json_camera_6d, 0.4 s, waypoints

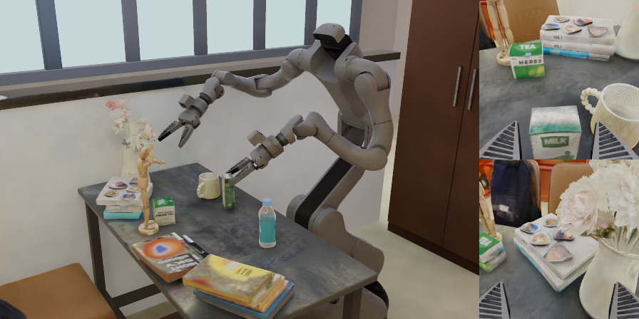R -296 -75 2130, -54 75 -38, -75 -23 62, 119. L -35 73 1976, -79 60 7, -17 -34 92, 83. Camera 868, 0 -94 -34
{"right": {"position": [-0.296, -0.075, 2.130], "rotation": [-0.375, -0.622, -0.687, -0.751, -0.230, 0.619], "gripper": 0.119}, "left": {"position": [-0.035, 0.073, 1.976], "rotation": [-0.581, -0.722, -0.375, -0.174, -0.340, 0.924], "gripper": 0.083}}

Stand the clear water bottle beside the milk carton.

{"right": {"position": [-0.297, -0.076, 2.130], "rotation": [-0.376, -0.622, -0.687, -0.751, -0.230, 0.619], "gripper": 0.120}, "left": {"position": [0.016, 0.049, 1.955], "rotation": [-0.576, -0.729, -0.370, -0.158, -0.345, 0.925], "gripper": 0.104}}
